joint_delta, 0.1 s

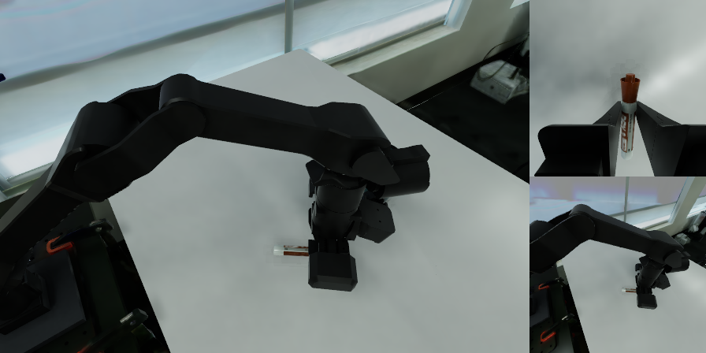R joints -23 143 120 -69 0 16, 431 -185 45, -4 2 -100, -63 -77 1, 14. Camera 223 -351 512, 35 57 -74, 83 -56 -3

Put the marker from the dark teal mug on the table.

R492516474529493494494
